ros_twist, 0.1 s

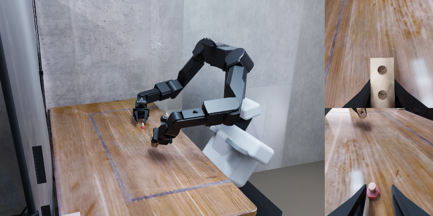R 487 -77 38, 28 88 -38, 96 -29 3, 40. L 509 269 66, 23 -71 -67, -93 3 -36, 29. Camera 978 1694 798, -31 -89 -34, -94 33 0

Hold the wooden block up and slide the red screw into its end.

right_twist: {linear: {x: -0.002, y: -0.002, z: -0.005}, angular: {x: 0.00, y: 0.00, z: 0.00}}
right_gripper: {position: 0.039}
left_twist: {linear: {x: 0.000, y: 0.000, z: 0.000}, angular: {x: 0.00, y: 0.00, z: 0.00}}
left_gripper: {position: 0.000}
